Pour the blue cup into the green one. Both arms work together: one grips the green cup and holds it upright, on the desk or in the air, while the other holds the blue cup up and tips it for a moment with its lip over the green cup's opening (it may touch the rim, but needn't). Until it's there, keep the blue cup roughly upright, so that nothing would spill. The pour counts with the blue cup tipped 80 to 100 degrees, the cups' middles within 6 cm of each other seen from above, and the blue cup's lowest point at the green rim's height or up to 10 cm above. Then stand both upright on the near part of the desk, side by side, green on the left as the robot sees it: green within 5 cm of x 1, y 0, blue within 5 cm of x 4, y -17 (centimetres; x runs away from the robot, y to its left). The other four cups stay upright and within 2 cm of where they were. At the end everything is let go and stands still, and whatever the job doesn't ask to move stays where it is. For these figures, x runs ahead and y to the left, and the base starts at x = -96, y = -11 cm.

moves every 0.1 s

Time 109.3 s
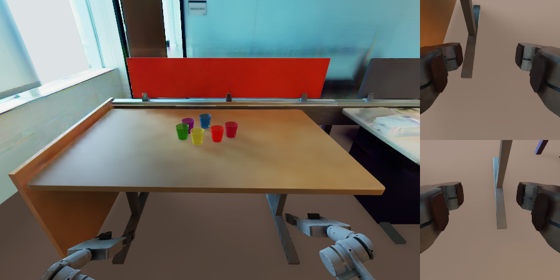C530 R611707417503566575600501496101e615650254 L390725405499567574600500502102e386653241 E500530

R497496497 L504496499
R499488495 L506493496500501500500
R498486495501499500500e522496497 L508491495
R498487494e530495497 L507492495500502500500
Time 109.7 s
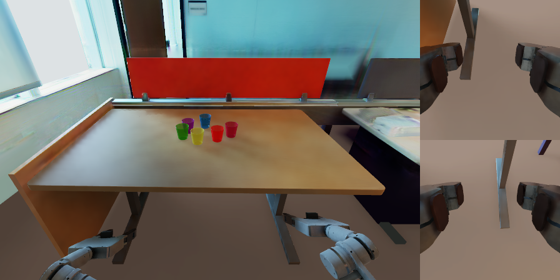C530 R607703415501566575600502497101e618650253 L393721405500566575600500500102e386654240 E500530

R501488493 L508492495
R498487494501499499500 L508493495499502500500
R497487495e521495498 L508492495499502500500
R498487494e525493499 L507491496500502501500
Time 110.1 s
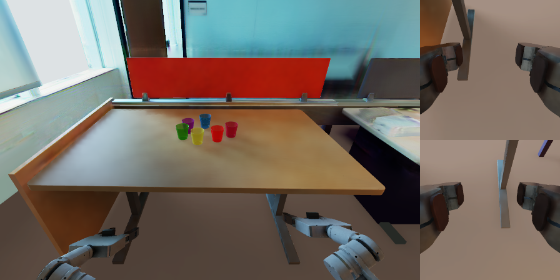C530 R605699412501566575600502498101e624649252 L397716404502566575600500497102e385653239 E500530

R500487494501499499500 L507492496500502501500
R498487495 L507492495500502500500
R499488494501499500500 L508492495500503500500e491499497
R497487494e514496498 L507493495
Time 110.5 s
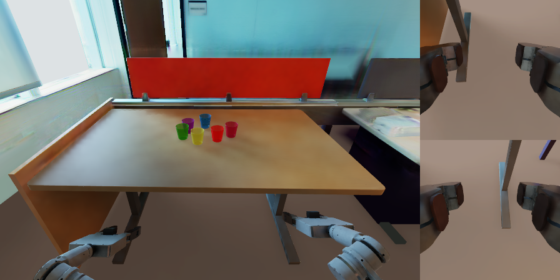C530 R602695410499565576600502500101e627648251 L400712403504565575600500494102e384653239 E500530

R498487494501499499500e515495499 L507492496500502500500
R498487494 L508492496500503500500
R498487494501499500500 L507492496
R497488494 L507491496500502500500
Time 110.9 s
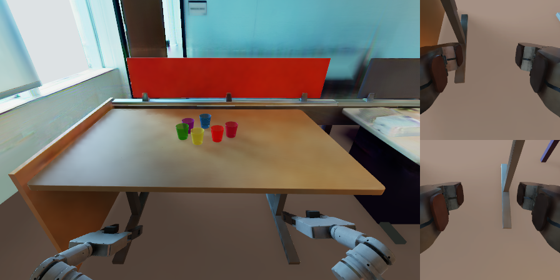C530 R599690407498564577600501502101e631647250 L404707401507565576600500491102e378652240 E500530

R498487494501499500500 L508491495500503500500e480496500
R497487495e511496499 L508492495500503500500e403470523
R498488495501499500500e512496500 L507493495500504501500e375444546
R498487494 L502494494500505504500
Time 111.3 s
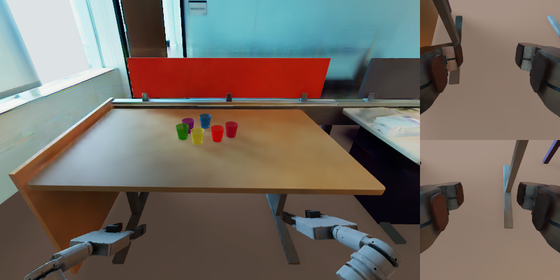C530 R597686404496564577600502504101e633646249 L409704399511565575599498487102e348639251 E500530

R497487494501499499500 L501493495500504504500
R496487494501498500500 L503491496500504502500
R498487494 L503491497501504502500
R499487494501499500500 L503490498501503502500e481465526
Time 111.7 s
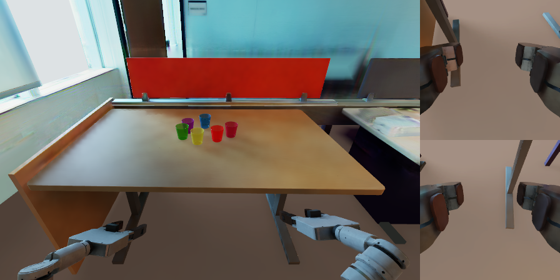C530 R594681401493563577600502507101e634646248 L412700398514564575598500482102e329618267 E500530

R497487494 L505491497500503500500
R497487494501499500500 L505490498500503501500
R496487494502498500500e510492496 L504489498501503501500
R497488494e510488494 L505489498501503501500
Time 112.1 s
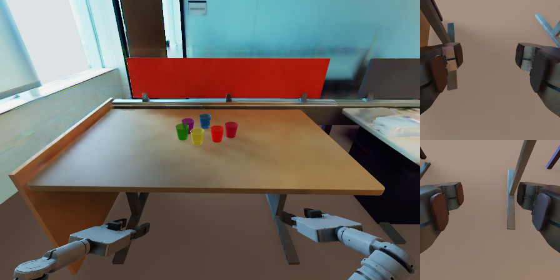C530 R592678399492562578600502509101e636645247 L416696397518563575597500477102e325608275 E500530

R498488494500499499500 L505490497500502501500
R497486494501498500500 L506490497500503500500
R498485494 L506490497500503500500
R498487493501499500500 L505491497500503501500
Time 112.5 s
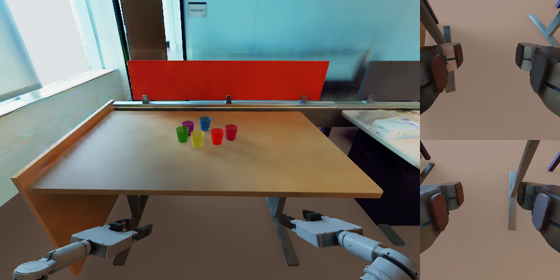C530 R589678395490561578599502512101e638645244 L419696396521563575596500472102e325608274 E500530

R497486494 L506490496501503500500
R497487494501498500500 L505490496501503500500
R496486494 L505491496
R498487494501499499500 L505490498500502500500
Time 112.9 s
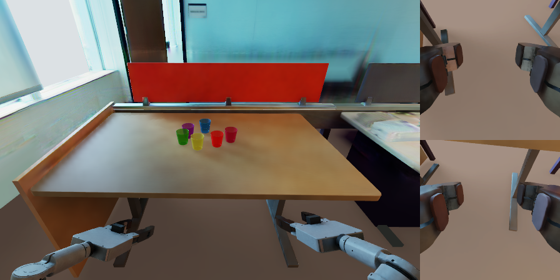C530 R586677393487561578599501515101e638644241 L423695394525562574595500468102e324608273 E500530

R496486494501498500500 L506490497500504500500
R494487494e523473495 L504490497500503501500
R497486494501499500500e532467498 L505489497500503500500e507506478
R500486494501497498500 L506490497500503500500e509513472
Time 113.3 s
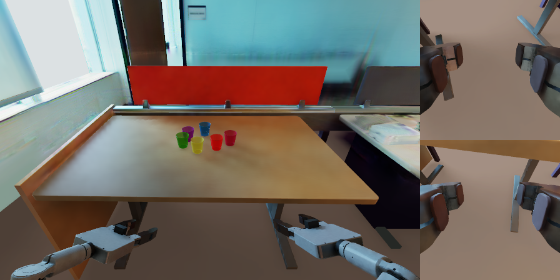C530 R583679390485560579598502518101e638645237 L426697393529561573592502462102e325612269 E500530

R497487495 L506492495500501499500
R497486496501499500500 L506491496500503500500
R496485496502498500500 L505490497500503500500e508502482
R497486495 L505490497501503500500e512509477
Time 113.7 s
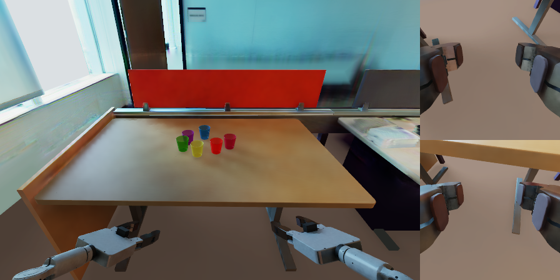C530 R580681388482559579598502520101e638645234 L430699392533560573590502457102e328619263 E500530

R497486496500498500500 L506491496500502499500
R496485498 L506492496500503500500
R498484498501499500500 L506490497500503500500
R497484498502498500500e514479497 L506491496500503500500
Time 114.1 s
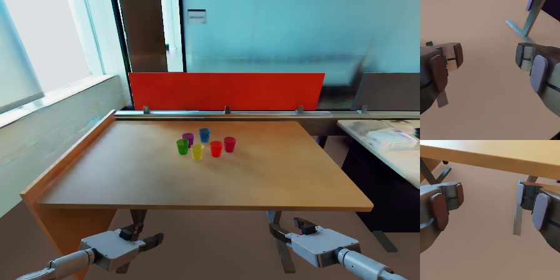C530 R577682387480558579597502523101e639644232 L434700391537560571588500453102e329622261 E500530

R497485498e516479501 L506490497500503500500
R498485499501498499500 L505490498500503501500
R496485500 L506490498500503501500
R497485500501498500500 L506490498500503500500
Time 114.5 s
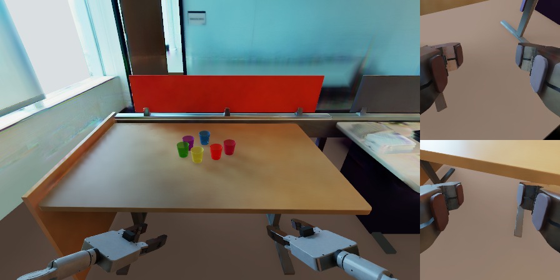C530 R575682386478558579597502526101e643643233 L437701390540559570586501449102e329621262 E500530

R496484501 L506490498501503500500
R497484502501499500500 L505490499501503500500
R495484503501498501500e510487506 L506490499500503500500
R496486503501498500500e512486507 L505491498500503500500
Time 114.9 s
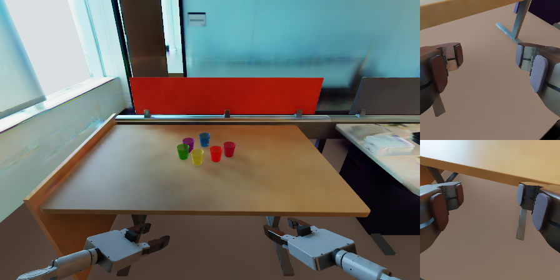C530 R572681386474557578595503530101e645642234 L442700389545558568583501444102e329620263 E500530

R497487505502498500500 L506490499500504500500
R495487507 L505490499500504501500
R496488508501499500500 L505489500501503501500e497494504
R495487508501498500500 L506490500501503500500e498497502
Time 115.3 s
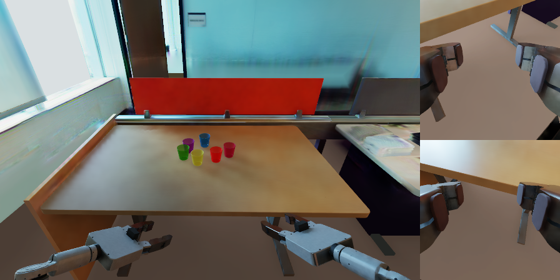C530 R568677389471555578595503533101e646641238 L445696389549558566580502439102e327617266 E500530

R495488509e500500512 L506491500500503499500
R495489511501498500500e501499514 L506490500500503500500
R494490511 L506490500500503500500
R496491511501499500500 L506490500501503500500
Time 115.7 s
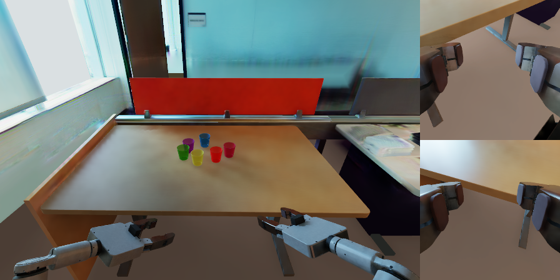C530 R565674393469555578594503535101e646641244 L448692388552557564577501436102e326613269 E500530

R496492511502498500500e510492515 L505490501501503500500
R496493512e512491516 L506490501500503500500
R497494512501498500500 L506490501500503501500
R495492512 L506490501501503500500e500496505
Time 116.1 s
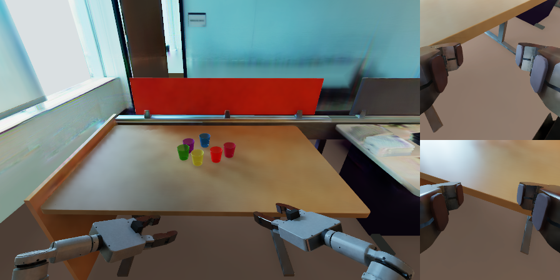C530 R561672397466553578592503538101e648638250 L452687389556556561573502432102e325610273 E500530

R497493512501499500500 L506490502501503500500e501498503
R496493513 L507491503500502500500
R496494513501498500500 L508490503500503500500
R495493512e508491515 L506491502500503500500
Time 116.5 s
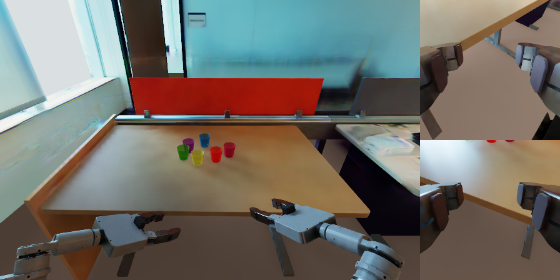C530 R558671402463553577591503541101e648637256 L456682389559555559570502428102e325607276 E500530

R496493513501499500500e507491515 L506490504501503500500
R496494513501498500500 L506491504500503500500
R497494513 L506491504500503500500e502498506
R497494512501499500500 L506490505e503502504
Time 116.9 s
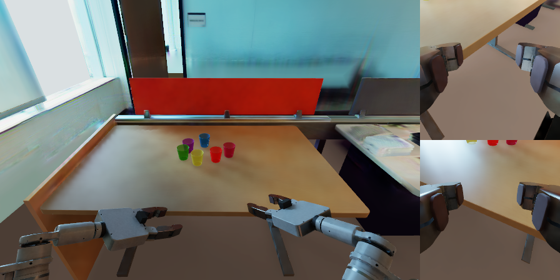C530 R556670407462552576590503543101e649635262 L459679391562555556566503425102e325604280 E500530

R496494512502498500500 L508490505500502499500
R496494513e506491514 L508491504500503500500
R496494513501499500500e506489516 L506492506501503501500e503497508
R496494512 L507491505501503500500e504501505
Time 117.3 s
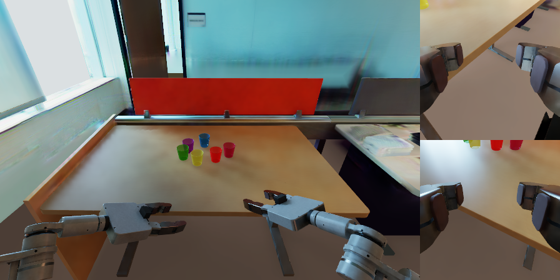C530 R552668411459551576589503546101e649632267 L463675392564554554562504422102e326602283 E500530

R497494512501499500500 L508491505500502499500
R496494513501498501500 L507492506500502500500
R496494513 L507492507500502500500
R497494512501499500500 L507491507500503500500e505500507
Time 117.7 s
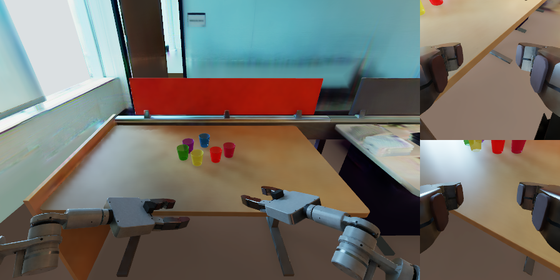C530 R550667417457550575588503548101e649630272 L467671395567554551559503419102e328599288 E500530

R495494512e505488516 L507491506e506503505
R496493512500499500500e506486517 L508490506500501499500
R496492512 L508492505500503500500
R497492513501499500500 L507493506500503500500
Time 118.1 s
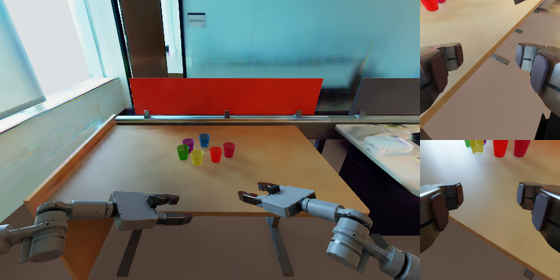C530 R547666422455550574587503550101e649626278 L471667397569553549556503417102e330598292 E500530

R496492512 L507491507e507506504
R496492512501499500500 L507492506500502500500e508511502
R496491512e506486514 L508491505
R497491511501499501500e507484514 L507491506500502499500
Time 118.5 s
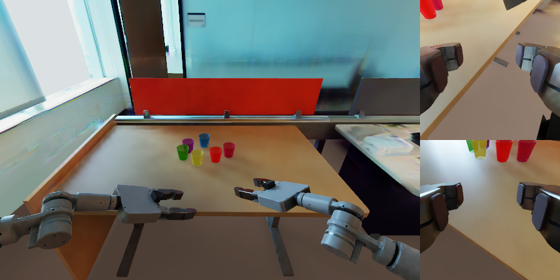C530 R542663426453549574585504552101e648623283 L475663399571552547553503415102e333599294 E500530

R498491511 L508491505
R498491511 L506491506500502500500e509509504
R496490511501499500500 L507491505e511513503
R496489511e503486513 L508490505500501499500
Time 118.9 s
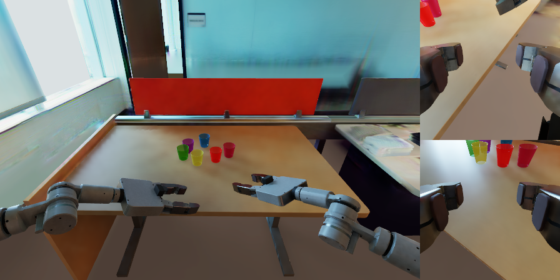C530 R540660431452548573585503553101e648619288 L478659402573551545551503414102e337600297 E500530

R497489511500499500500e504484514 L508491505
R498489510 L507491506500502500500e512510505
R498487510501499500500 L507491505e514515503
R497488510 L509490505499501499500
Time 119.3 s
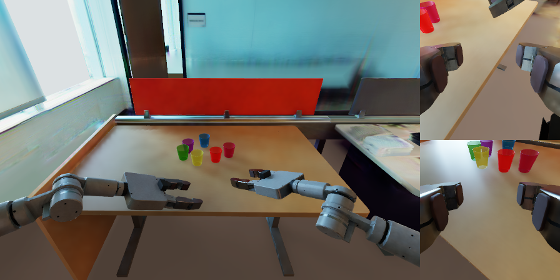C530 R538656435451548573584503555101e647614293 L482655404574551543549504413102e341603299 E500530

R497488510 L508491504
R497487509 L507490505500502500500e512507505
R499491505e504489506 L504495502e509509502
R502496502e506492502 L501498501
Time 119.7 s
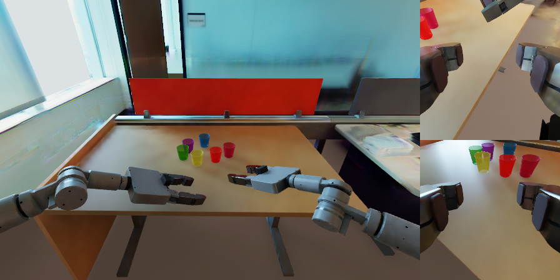C530 R536653437450548572583504555101e646611297 L485651406575551542546504412102e345604301 E500530

R504499501 L499502499
R503498501 L499502499
R503498500
R503497500 L499501499
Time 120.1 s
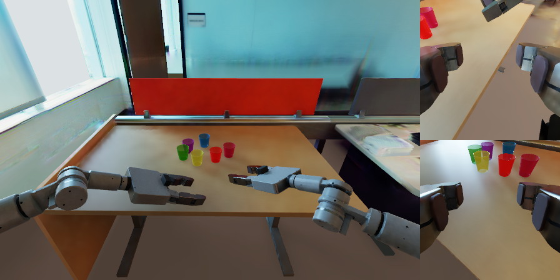C530 R536654437450548572583503555101e647611297 L485651406575551542547504412102e345604301 E500530

R502498500
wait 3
B505501500
B510502500
B515503501
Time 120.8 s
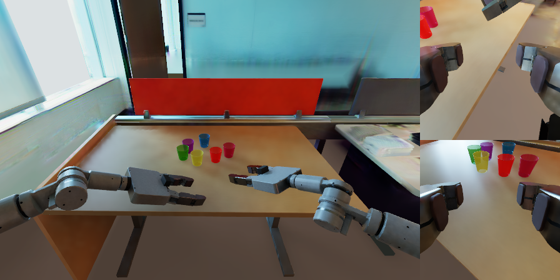C530 R537654437450548573583503555101e647611297 L485651406575551542546504412102e344604301 E500530

B518503501
B519504501
B519504502
B519505502
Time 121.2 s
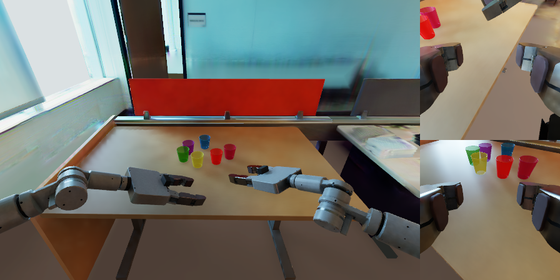C530 R537654437450548573583503555101e647611297 L485651406575551542546504412102e345604301 E500530

B520505502
B520505502
B520505502
B520505502
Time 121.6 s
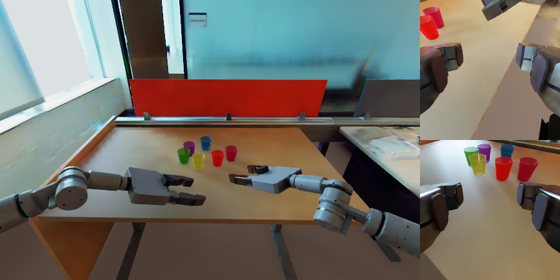C530 R537654437450548573583503555101e647611297 L485651406575551542546504412102e345604301 E500530

B519505502
B519505502
B519505502
B519505502
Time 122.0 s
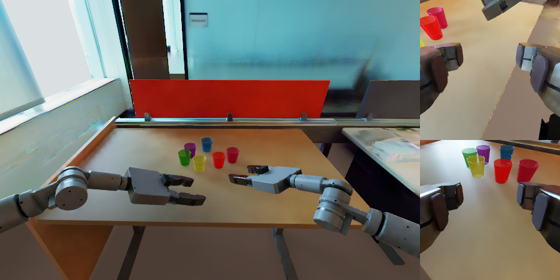C530 R537654437450548573583503555101e647611297 L485651406575551542546504412102e345604301 E500530

B520505502
B520505502
B520505502
B520505502
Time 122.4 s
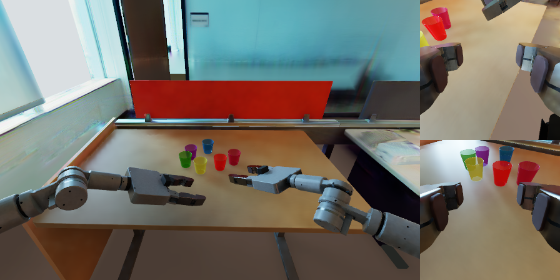C530 R537654437450548573583503555101e647611297 L485651406575551542547504412102e345604301 E500530

B519505502
B519505502
B519504502
B519504502
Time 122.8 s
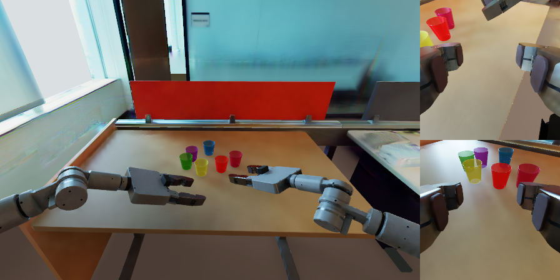C530 R537654437450548573583503555101e647611297 L485651406575551542547504412102e345604301 E500530

B520504502
B520505502
B520505502
B520505502
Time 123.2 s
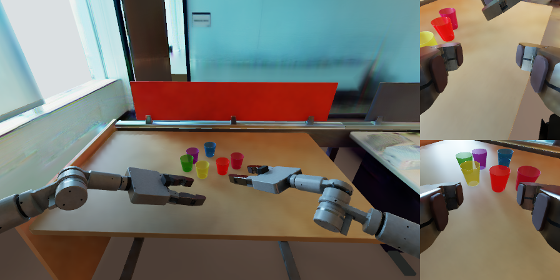C530 R537654437450548573583503555101e647611297 L485651406575551542547504412102e345604301 E500530

B519505502
B519505502
B519505502
B519505502
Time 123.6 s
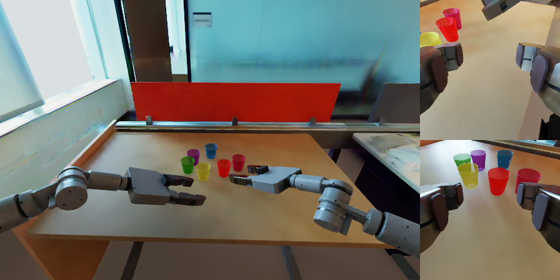C530 R537654437450548573583503555101e647611297 L485651406575551542547504412102e345604301 E500530

B520505502
B520505502
B520505502
B520505503
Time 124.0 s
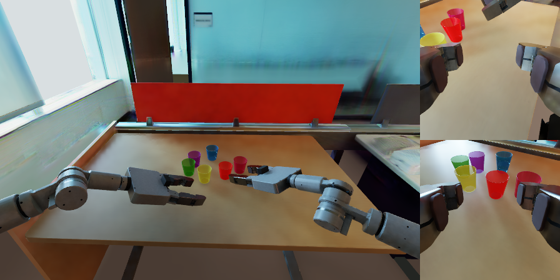C530 R537654437450548573583503555101e647611297 L485651406575551542547504412102e345604301 E500530

B519505502
B519505502
B519505502
B519504502
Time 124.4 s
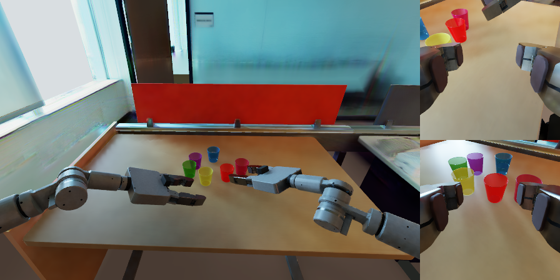C530 R537654437450548573583503555101e647611297 L485651406575551542547504412102e345604301 E500530

B520504502
B520504502
B520505502
B520505502
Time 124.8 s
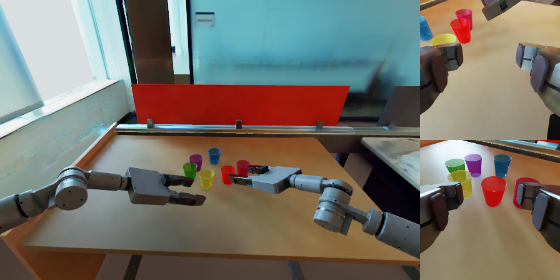C530 R537654437450548573583503555101e647611297 L485651406575551542547504412102e345604301 E500530

B519505502
B519505502
B519505503
B520505503
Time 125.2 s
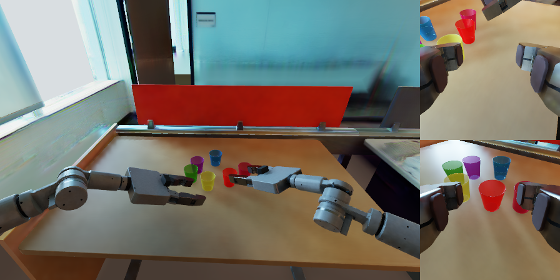C530 R537654437450548573583503555101e647611297 L485651406575551542547504412102e345604301 E500530

B520505502
B520505502
B520505502
B519505502
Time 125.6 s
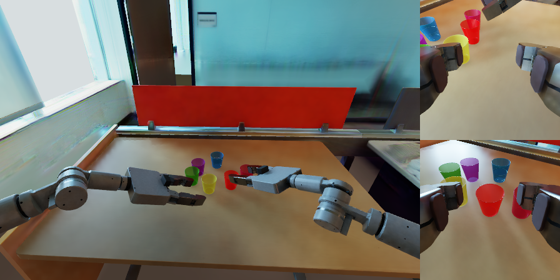C530 R537654437450548573583503555101e647611297 L485651406575551542547504412102e345604301 E500530

B519505502
B519505502
B519505502
B520504502
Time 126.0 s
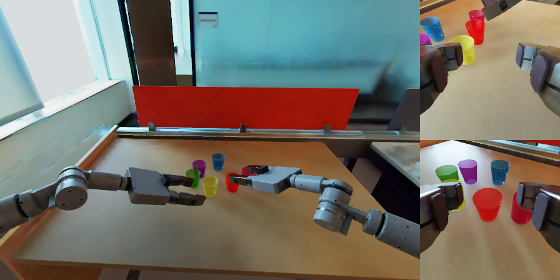C530 R537654437450548573583503555101e647611297 L485651406575551542547504412102e345604301 E500530

B520504502
B520504502
B520505502
B519505502
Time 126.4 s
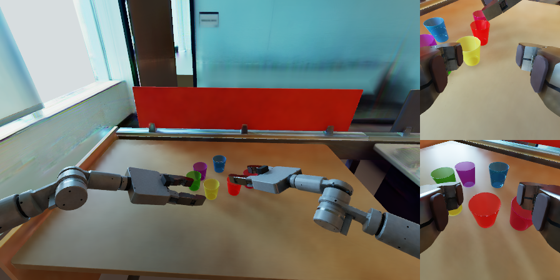C530 R537654437450548573583503555101e647611297 L485651406575551542547504412102e345604301 E500530

B519505502
B519505502
B520505502
B520505502
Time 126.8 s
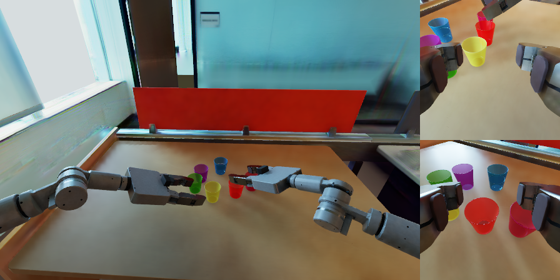C530 R537654437450548573583503555101e647611297 L485651406575551542547504412102e345604301 E500530

B520505502
B520505502
B519505502
B519505502
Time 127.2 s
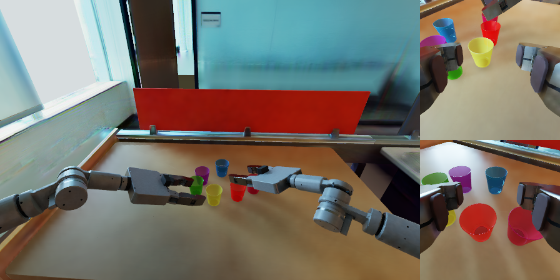C530 R537654437450548573583503555101e647611297 L485651406575551542547504412102e345604301 E500530

B519505502
B520504502
B520504502
B520504502
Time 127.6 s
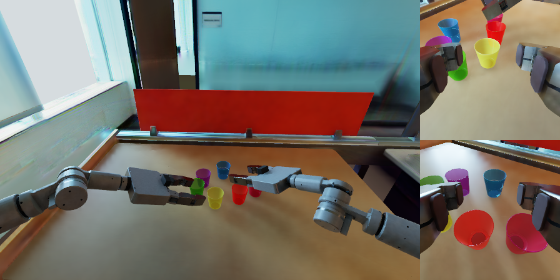C530 R537654437450548573583503555101e647611297 L485651406575551542547504412102e344604301 E500530

B520505502
B519505502
B519505503
B519505502
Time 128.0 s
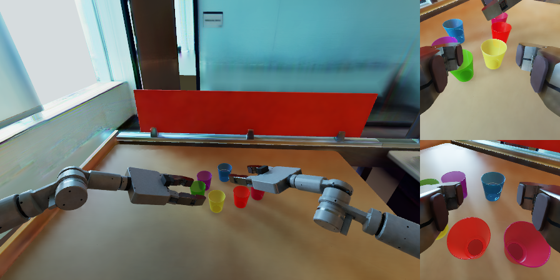C530 R537654437450548573583503555101e647611297 L485651406575551542547504412102e345604301 E500530

B520505502
B520505502
B520505502
B520505502
